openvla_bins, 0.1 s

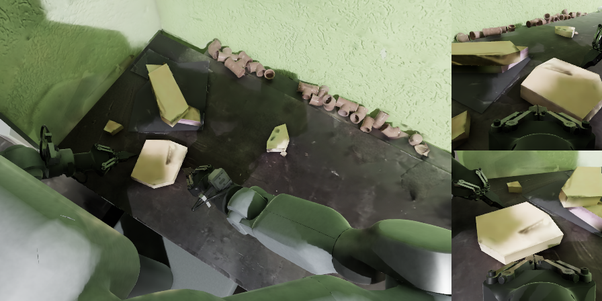R -122 57 908, -59 -23 78, 67 -68 30, 0. L -271 14 927, 79 -12 60, 40 84 -37, 0. Camera 872, 0 -41 -91

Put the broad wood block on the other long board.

129 128 128 128 128 128 0 128 128 128 128 128 128 0
